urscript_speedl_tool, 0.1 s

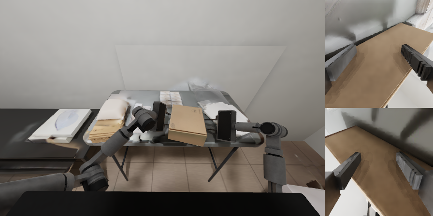R 282 534 473, -43 64 64, -12 66 -74, 49. L 43 530 511, 47 70 54, 13 -65 75, 63. Base. Head 0 40. Camera 590, 0 64 76, 100 0 0

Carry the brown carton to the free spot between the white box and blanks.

speedl(in_tool([-0.005, -0.021, -0.015, -0.14, 0.56, -0.06]), a=5) # right
rq_move(151) # right
speedl(in_tool([0.003, -0.007, -0.004, 0.03, 0.01, 0.00]), a=5) # left
rq_move(83) # left
set_base([0.000, 0.000, 0.00])
set_head([0.00, 0.00])
